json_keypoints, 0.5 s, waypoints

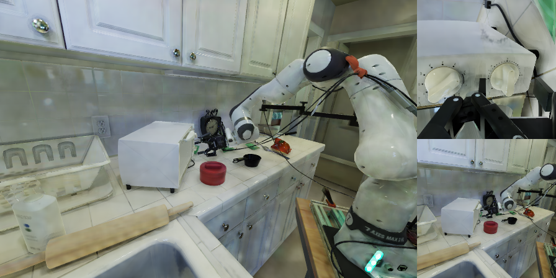R 682 -259 67, 89 34 -30, -26 -15 -95, 60. Camera 362 535 399, 29 -91 -31, -94 -32 6
{"arm": {"points": [574.9, -300.2, 103.1, 692.3, -253.0, 105.3, 671.2, -265.3, 28.8]}}

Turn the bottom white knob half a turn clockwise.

{"arm": {"points": [576.2, -303.0, 104.0, 684.8, -238.1, 100.6, 682.1, -286.6, 36.7]}}
